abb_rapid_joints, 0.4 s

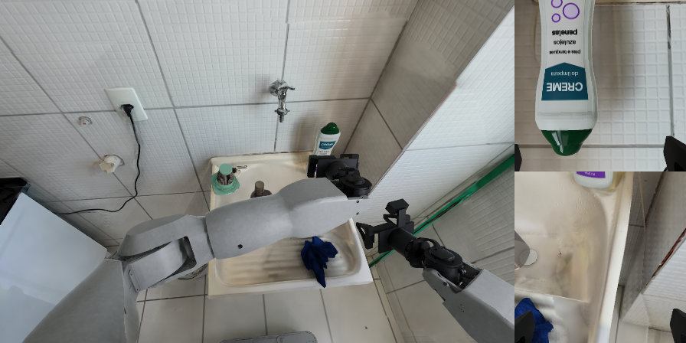R joints 35 -48 0 126 -48 -27 -17, 419 -314 149, 78 15 -60, 18 -98 -1, 89. L joints 49 10 -80 -93 -103 -10 77, 592 -197 247, 88 -7 -48, 8 100 0, 89. Torso joints -124. Base. Head -5 55. Camera 166 55 783, 59 -6 -81, -9 -100 1
T_ROB_R: MoveAbsJ [35.5,-47.8,-0.5,125.8,-48.3,-27.2,-16.7], vmax, fine, tool0;
T_ROB_R: g_MoveTo 89.0;
T_ROB_L: MoveAbsJ [48.7,9.5,-79.9,-92.5,-103.3,-10.0,76.9], vmax, fine, tool0;
T_ROB_L: g_MoveTo 89.5;
Set_torso [-123.6];
Set_base [0.0,0.0,0.0];
Set_head [-4.9,54.6];

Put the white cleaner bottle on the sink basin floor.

T_ROB_L: MoveAbsJ [49.3,6.8,-79.4,-89.9,-102.7,-10.5,77.7], vmax, fine, tool0;
T_ROB_L: g_MoveTo 90.0;
Set_base [-0.2,-0.3,0.0];
